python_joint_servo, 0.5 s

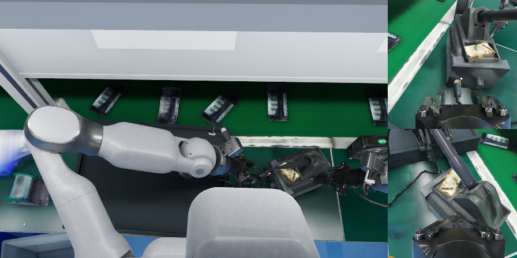R joints -152 19 120 118 40 -21 -70, 306 -313 99, 21 56 -80, 94 -33 2, 0. L joints 131 63 -92 -122 -119 19 -14, 334 -152 64, 11 -65 -75, -92 -36 17, 45. Camera -10 25 1110, 43 3 -90, 3 -100 -2
right.servo_j([-2.644, 0.329, 2.089, 2.061, 0.693, -0.362, -1.223])
right.gripper.move(0.000)
left.servo_j([2.283, 1.103, -1.602, -2.122, -2.071, 0.338, -0.253])
left.gripper.move(0.045)

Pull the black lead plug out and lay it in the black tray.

right.servo_j([-2.657, 0.329, 2.077, 2.058, 0.673, -0.363, -1.215])
left.servo_j([2.322, 1.145, -1.595, -2.108, -2.068, 0.300, -0.298])
